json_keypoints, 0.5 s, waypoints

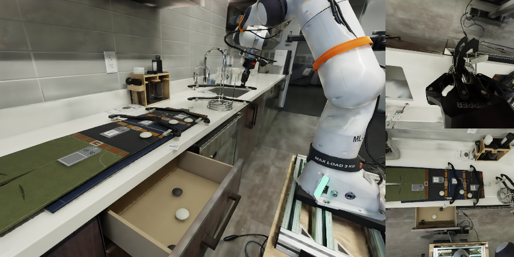R 472 -515 342, 16 3 -99, -17 99 0, 23. Camera 80 649 523, 50 -78 -37, -83 -55 3
{"arm": {"points": [452.9, -518.7, 460.8, 475.4, -536.3, 342.3, 467.9, -493.5, 342.5]}}

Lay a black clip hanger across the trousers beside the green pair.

{"arm": {"points": [452.5, -516.3, 648.4, 476.4, -526.7, 530.6, 472.2, -502.9, 530.2]}}
